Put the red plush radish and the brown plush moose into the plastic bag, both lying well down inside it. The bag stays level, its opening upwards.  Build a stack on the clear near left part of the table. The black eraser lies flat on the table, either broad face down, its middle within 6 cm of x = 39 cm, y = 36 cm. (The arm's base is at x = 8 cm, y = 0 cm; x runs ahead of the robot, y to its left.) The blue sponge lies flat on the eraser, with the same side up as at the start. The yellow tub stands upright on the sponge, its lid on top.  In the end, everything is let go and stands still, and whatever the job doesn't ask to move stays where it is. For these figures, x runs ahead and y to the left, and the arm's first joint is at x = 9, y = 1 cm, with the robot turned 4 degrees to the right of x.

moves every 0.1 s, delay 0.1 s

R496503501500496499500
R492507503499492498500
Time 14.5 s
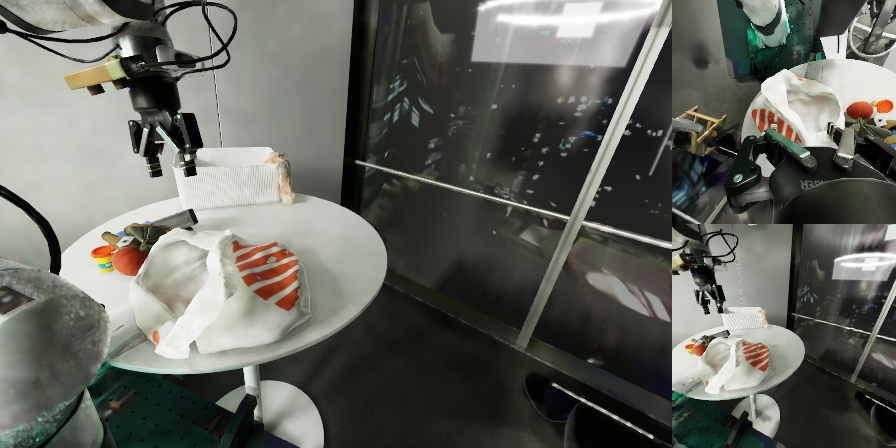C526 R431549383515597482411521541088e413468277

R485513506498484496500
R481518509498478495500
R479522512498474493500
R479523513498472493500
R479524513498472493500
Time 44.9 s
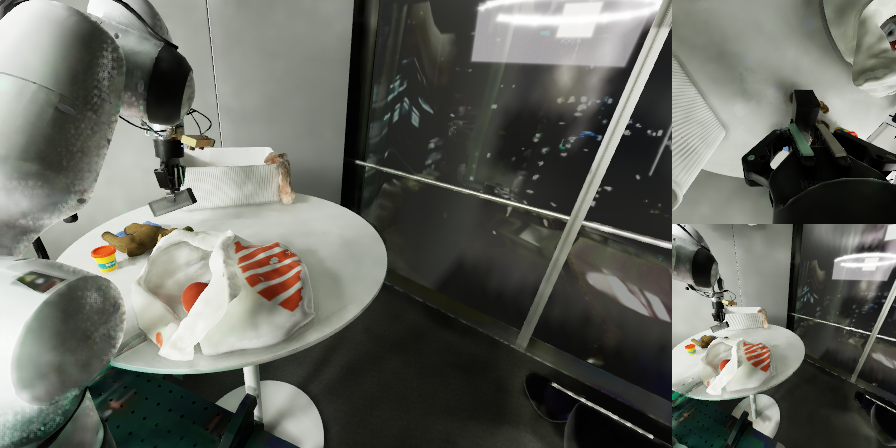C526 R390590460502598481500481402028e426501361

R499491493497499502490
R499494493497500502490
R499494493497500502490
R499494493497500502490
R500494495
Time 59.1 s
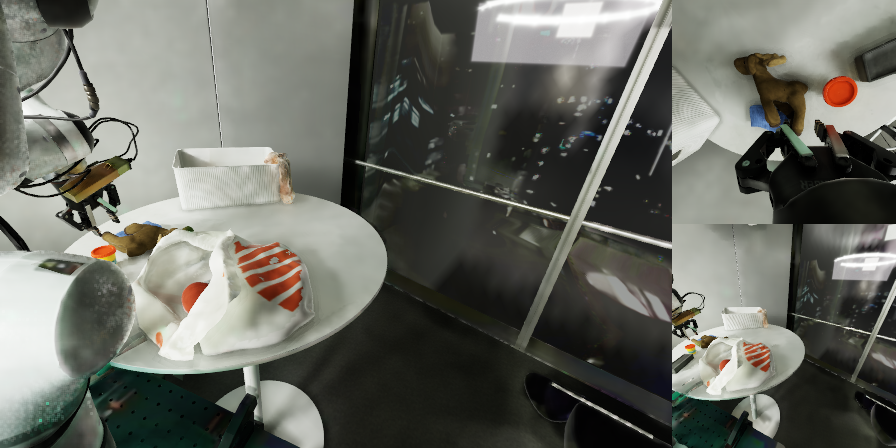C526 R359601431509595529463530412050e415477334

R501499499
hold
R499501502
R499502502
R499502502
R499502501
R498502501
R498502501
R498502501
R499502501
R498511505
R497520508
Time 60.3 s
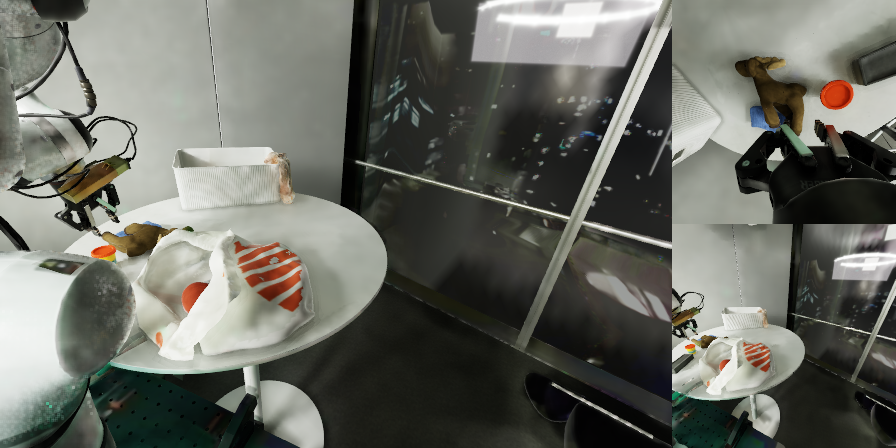C526 R360601429510595530464531412050e415477333

R497519508
R497521510
R497519511
R497517512
R497515511
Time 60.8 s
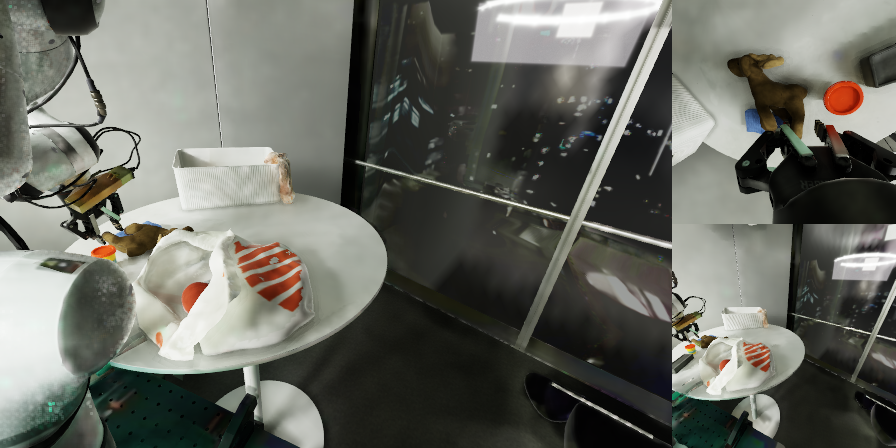C526 R360608431510595530464531412050e414479337

R497513510
R496510509
R497508509
R497508509
R497508509
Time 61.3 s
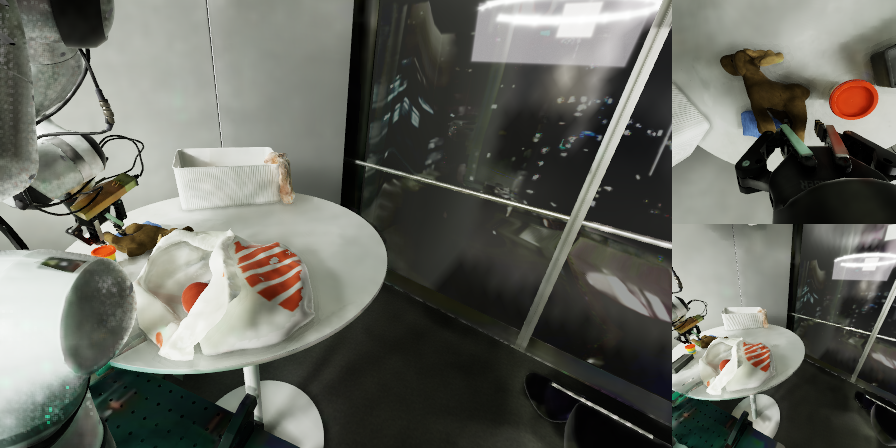C526 R360612432510595529464531412050e414482340

R497507508
R497505507
R497502507
R497500506
R497499506
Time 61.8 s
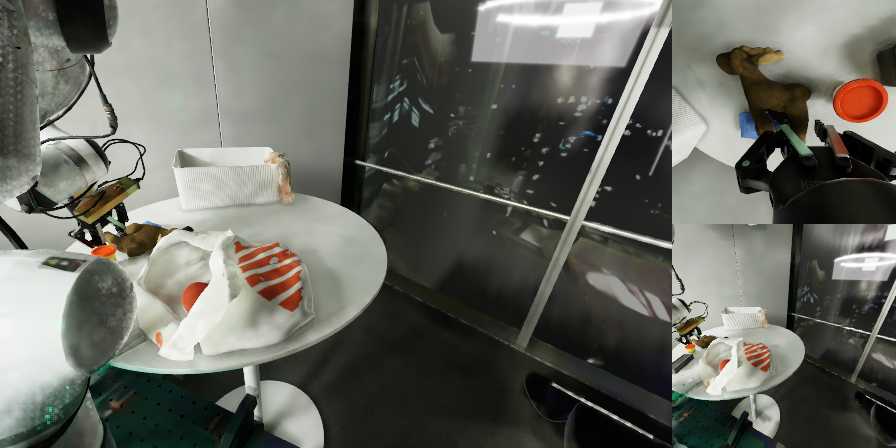C526 R360614433510595529464531412050e414483342

R498500505
R499500503
hold
hold
hold
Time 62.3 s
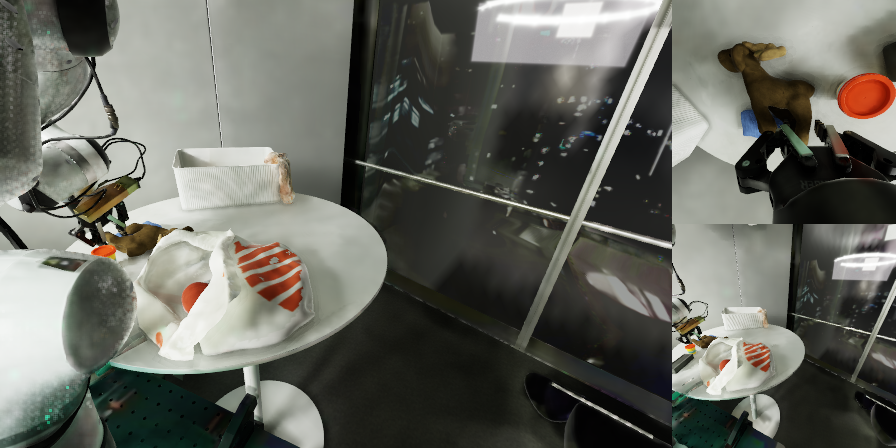C526 R359614434509595530463531412050e413483343

hold
hold
R500500499500500500460
R500500499500500500460
R500500499500500500460
R500500499500500500463
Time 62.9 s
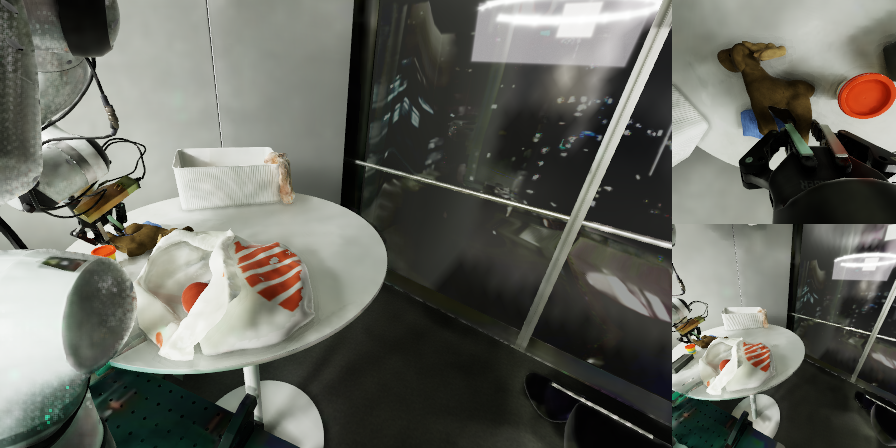C526 R359614434509595530463531412033e413483343

R501500499500500500472
R501500499500500500476
R501500499500500500478
R501500499500500500478
R501500499500500500479
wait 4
R501487499
R501475499
R504454495
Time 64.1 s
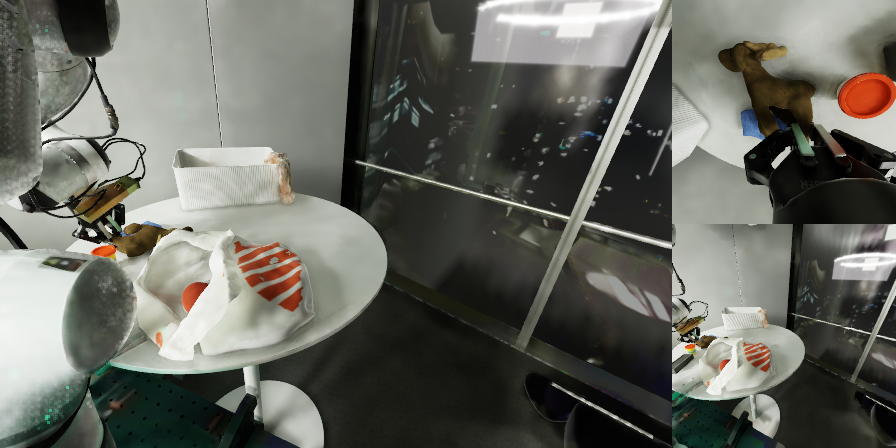C526 R359614434509595530463531412022e414483342

R507437491
R514429482
R521430474
R522444470498499497490
R521459471497499497490
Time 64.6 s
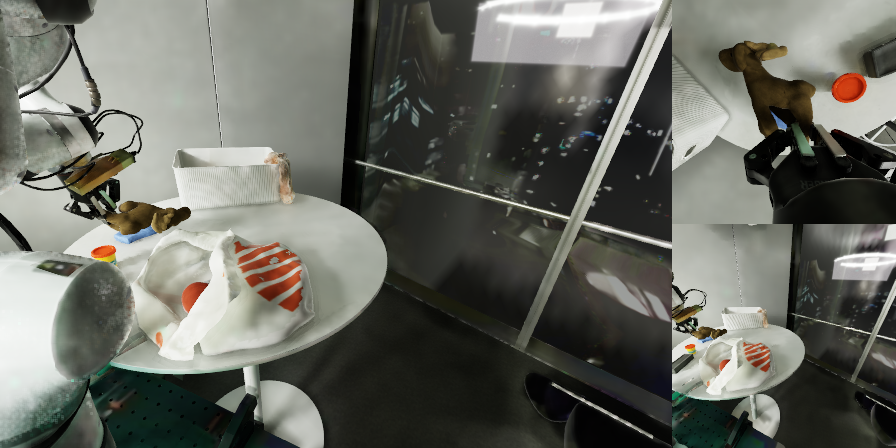C526 R360595434507595531461532413021e416476332

R516476476497499497490
R511488482497498498490
R508496487497498499490
R506498490497498499490
R504498492497498499490
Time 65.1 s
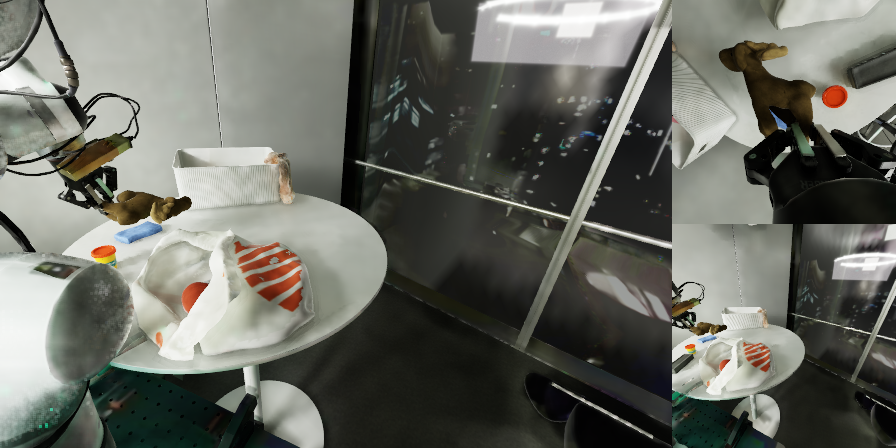C526 R364588430509594531462532414021e417471323

R503496493498498499490
R503496493
R503496495
R502497496
R501498498
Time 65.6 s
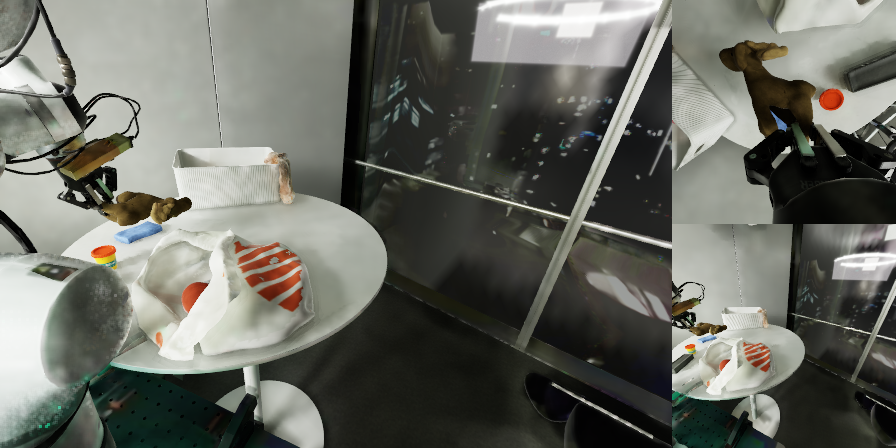C526 R364587428509595530463531412021e417471321

hold
hold
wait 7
R507498491498497501490
R514494482496494502490
R523489471494491502490
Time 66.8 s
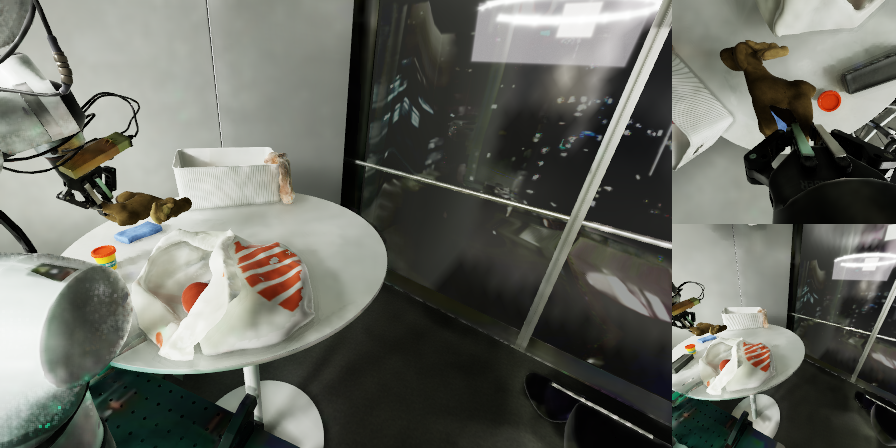C526 R365587426509596528464529411021e417470319

R529483464495489502490
R532479460496488502490
R534478457496487502490
R535478456496487501490
R536479456496487501490
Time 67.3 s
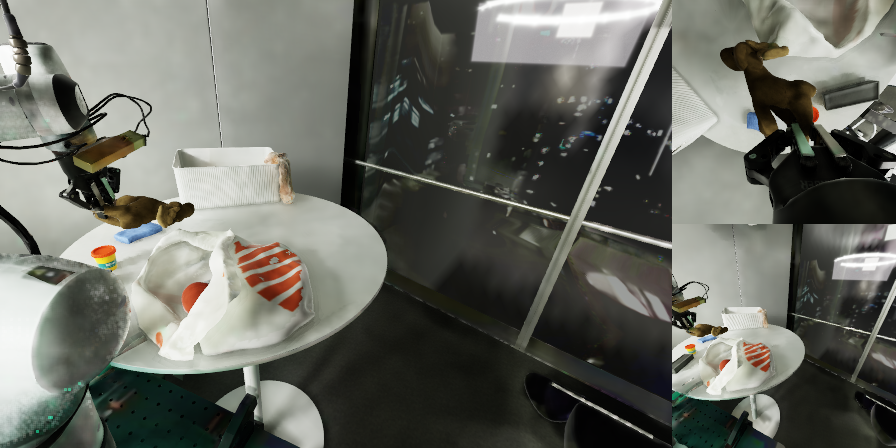C526 R373583415501598519476519405021e418467306

R526484467498491501490
R525484467497491501490
R525485465496490502490
R527484461495488503490
R521486470497491502490
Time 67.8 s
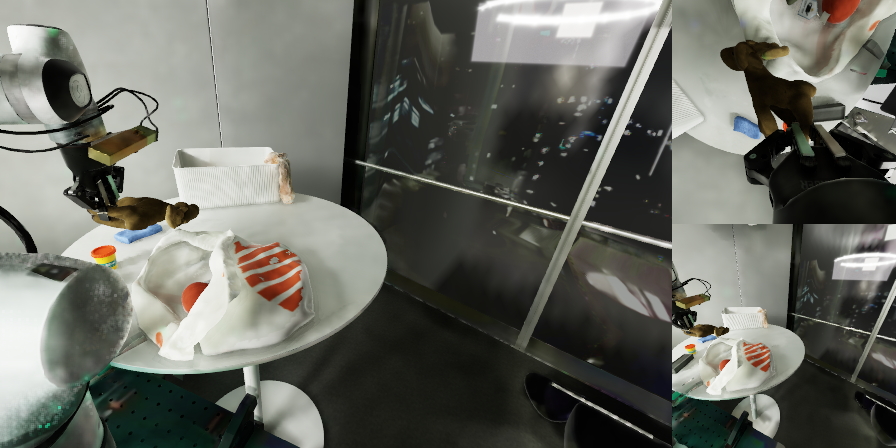C526 R383578403497599512489512401021e419466291

R522485469497491502490
R522484466496490503490
R526483461495489504490
R520486470497491503490
R521488469497491503490
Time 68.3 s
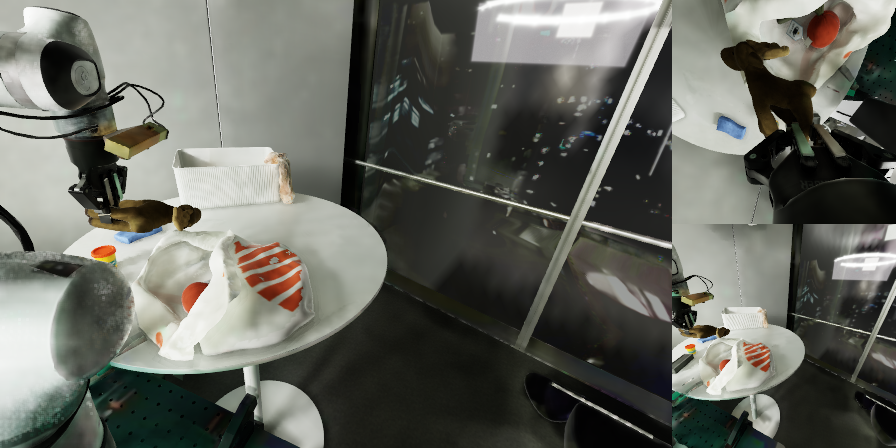C526 R392573391494600505501505400021e423467279

R522490466496490503490
R525491461494488504490
R519492471496492504490
R519503473497491504490
R518514472496490504490
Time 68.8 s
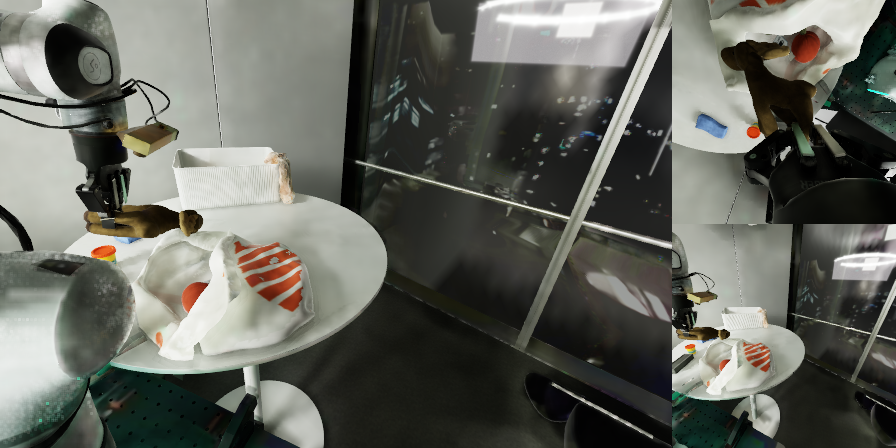C526 R401571380491600497513498401021e426469269

R520523470495489504490
R518533477496491503490
R516539485497494502490
R510530494499496501490
R508534503
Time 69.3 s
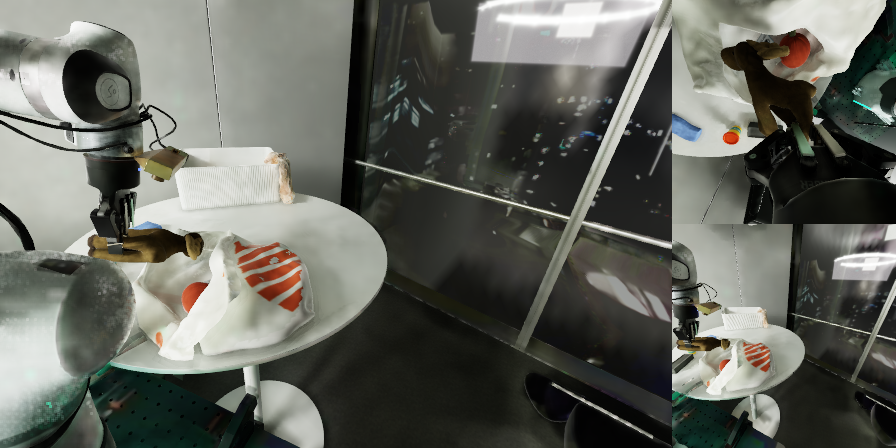C526 R407581370488599489524492403021e428470267

R506539510
R505532511
R507535516502501500490
R509537521503502499490
R514534531505503496490
